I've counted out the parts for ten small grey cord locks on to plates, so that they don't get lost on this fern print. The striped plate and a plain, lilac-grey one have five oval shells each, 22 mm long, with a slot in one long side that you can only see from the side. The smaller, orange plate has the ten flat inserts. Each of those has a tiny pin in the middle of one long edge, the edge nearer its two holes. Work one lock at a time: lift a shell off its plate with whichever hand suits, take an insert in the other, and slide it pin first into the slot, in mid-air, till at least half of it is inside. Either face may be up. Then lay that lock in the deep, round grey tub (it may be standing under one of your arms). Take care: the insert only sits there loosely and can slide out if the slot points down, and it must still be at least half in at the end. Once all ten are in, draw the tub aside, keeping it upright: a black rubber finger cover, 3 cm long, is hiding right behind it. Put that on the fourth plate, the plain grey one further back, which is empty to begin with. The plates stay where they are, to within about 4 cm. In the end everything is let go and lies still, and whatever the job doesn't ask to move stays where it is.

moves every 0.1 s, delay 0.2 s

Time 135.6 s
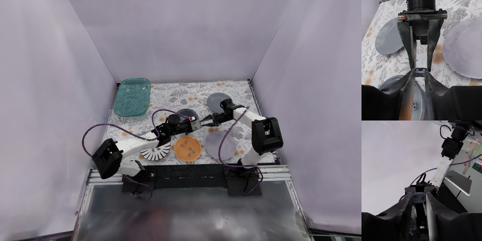C559 R523692358409539489526535410020 L523683354590523537526540412015

L505503501
L505501500
L505500500
R498498499 L504499499
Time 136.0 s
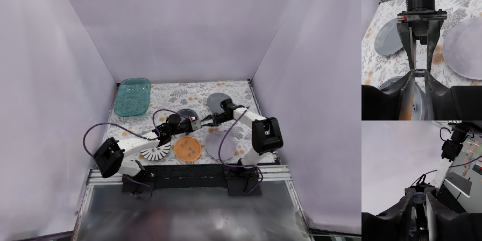C559 R524693358409541490526535410020 L524684355590523537526540412015

R498498498 L503499499
R498497498 L503498498
R498497498 L503498498
R498497498 L503498498
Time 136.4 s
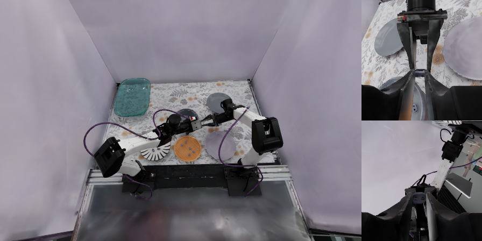C559 R524693358409541490525534410020 L524684355590523537526540412015

R498497498 L503498498
R498497498 L503498498
R498497498 L503498498
R498497498 L503498498
R498497498 L503498498
R498497498 L504493496
R498497498 L505487494
R498497498 L505484493
R498497498 L504480494
R498497498 L505477493
R498497498 L506474491
R498497498 L506473491
R498498498 L506472491502501497490
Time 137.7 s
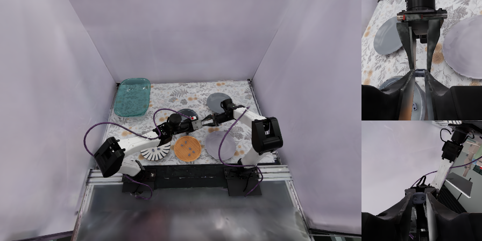C559 R524693358409541490525534409020 L524684355590525537525540412015

R498499499 L503473491502502496490
L500475491503501496490
L500476492503501496490
L500478493503501496490
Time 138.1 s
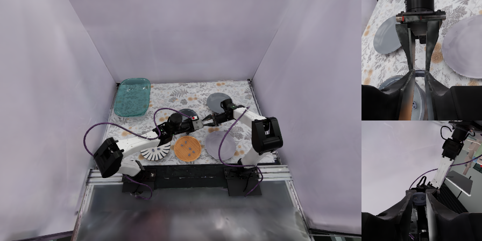C559 R524692358409540490525534409020 L524683354589526537525540412015

R501501501 L501482496502501496490
R502502503 L500486498502501497490
R504502504 L500488500502500497490
R504502504 L500491500
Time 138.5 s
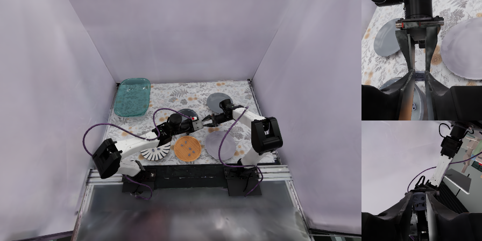C559 R522692357409539488527534410020 L524681353590525536524540412015

R503502503 L500494500
R502502502 L500497501
R502502502
R502502502
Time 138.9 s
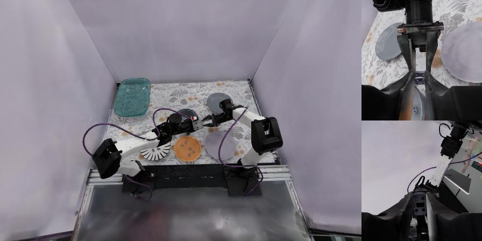C559 R522692357409539488527534410020 L525679353591522535524541412015

R502502502 L498502500
R502502501 L497502500
R501502501 L497502500
L498502500
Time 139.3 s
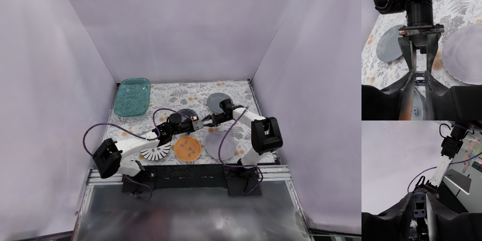C559 R522692357409539488526534410020 L526679353591521535524541412015

L498501500
L498501500
L498501500
L498501500
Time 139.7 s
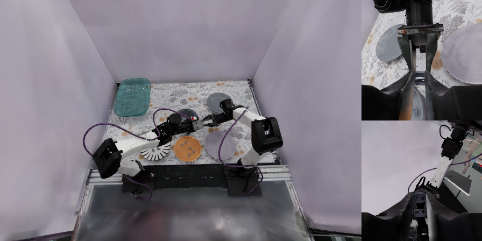C559 R523692358409540489526534410020 L526679353591521535524541412015

hold
hold
hold
L499498499
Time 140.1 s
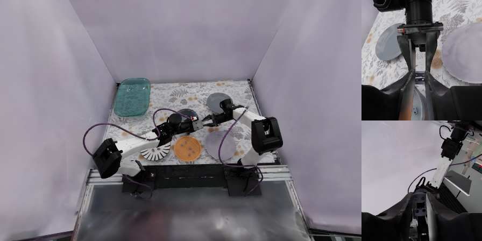C559 R523692358409540489526534410020 L525680353591522535524541412015

L499498500
L500498500
hold
hold
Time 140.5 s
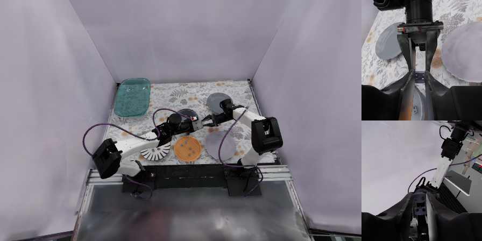C559 R523692358409540489526534410020 L525680353591522536524541412015

hold
L500501500
L500502500
L499504501
L500503502
L500502503
L500501504
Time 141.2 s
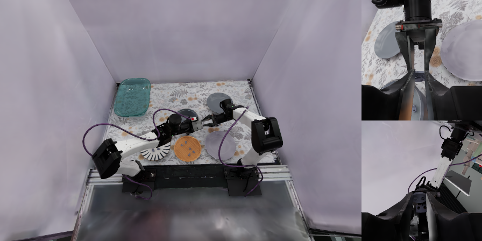C559 R523692358409540489526534410020 L525681353591523535524541412015

L500502505
L500503506
L500503507
L500503508
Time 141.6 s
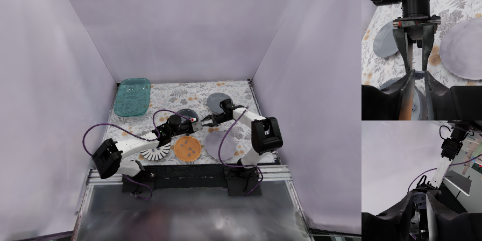C559 R523692358409540489526534410020 L524682352591524535524540412015

L500504507
L501504506
L502505505
L502505504
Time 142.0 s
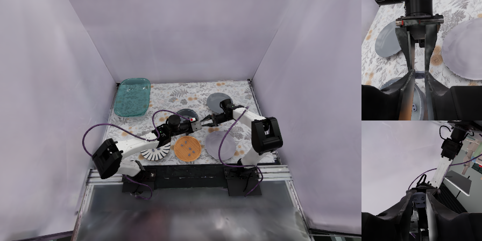C559 R523692358409540489526535410020 L524682353590522536525541412015

L502505504
L502505504
L502505504
L501505503
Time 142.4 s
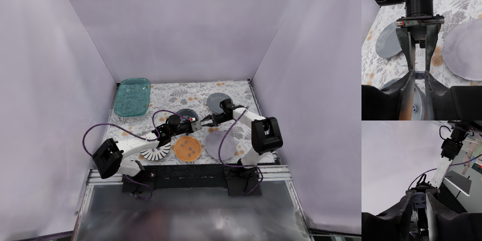C559 R523692358409540489526535410020 L524682354591521536525541412015

L500504502
L500503501
R500498499
R500498499
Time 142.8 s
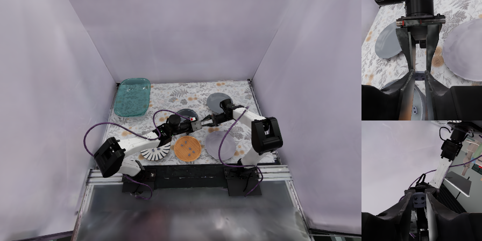C559 R523693358409540489526535410020 L524683355591521536525541412015

R500498499
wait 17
L500501500
L499502500
L499502500
L499502500
L499502500499500501514
L499502500499500501512
L498502500499500501511
R500502501 L497497500
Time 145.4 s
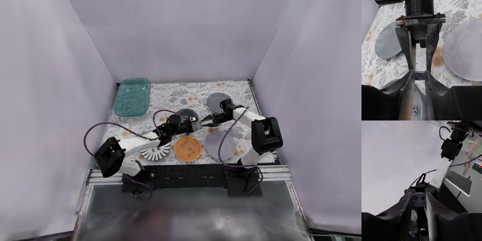C559 R523692357409540488526534410020 L524684355591522536524541412021

R505507504506497492490 L485495496500502503519
R511511506510493486490 L474494491500503507519
R511514516514492481490 L463496490500504512514
R512525523514494475490 L460496487501505513500
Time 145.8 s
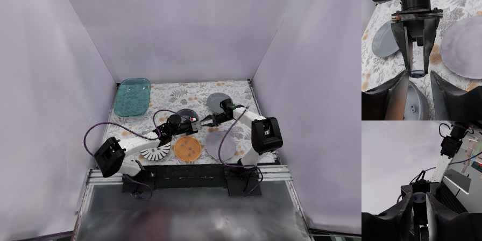C559 R523691358409539488528536411020 L523685354590525535523540411038

R507532523513494472490 L463501486501508515500
R503532523514493470490 L465505487501509515500
R498529521515492470490 L466507489501510516500
R495527519516491469490 L467506491501511515500
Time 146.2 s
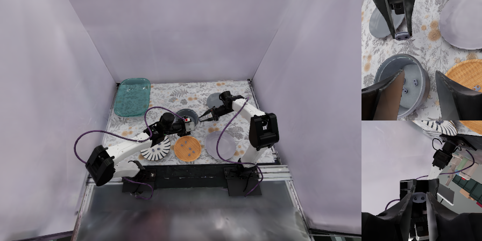C559 R524689365415552489539547421020 L510688353586539534516541410045

R495527517516491469490 L468504491502511514500
R497527520516492469490 L469504491502511514500
R498527521517492469490 L470505491502512514500
R498527523518492469490 L470504492502512514500
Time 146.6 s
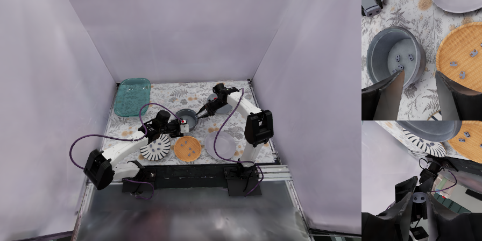C559 R519690371428569492556551435020 L499694352578556528504540408045

R498527524519492470490 L470505493502512514500
R498527525519493470490 L470508493501512514500
R499528526520493470490 L470510493501512514500
R499529528521493470490 L470512494500511514500
